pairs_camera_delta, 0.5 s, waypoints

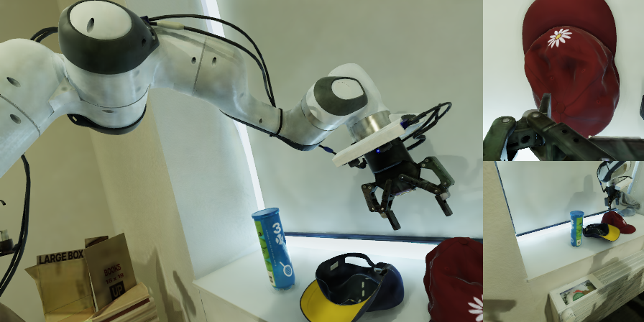R 333 115 504, 31 90 -31, -58 44 69, 88. Camera 354, -25 -97 2

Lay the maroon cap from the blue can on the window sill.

position x=-14 y=-37 z=+5 rotation rx=-0.5 ry=+0.7 rz=+1.0
